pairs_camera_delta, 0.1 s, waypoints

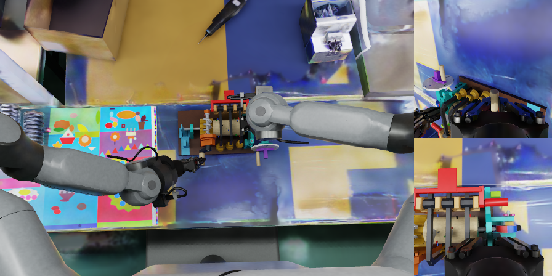R 137 -32 1098, -1 7 100, 100 -3 1, 10. L -16 66 1081, 53 -14 84, -82 18 55, 15. Camera 1135, 0 -26 -96

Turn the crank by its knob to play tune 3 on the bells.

R: position x=+0 y=+0 z=+0 rotation rx=-0.3 ry=-0.6 rz=+0.6 grip=-10 | L: position x=-13 y=-7 z=-26 rotation rx=-0.3 ry=+0.0 rz=+0.0 grip=-15
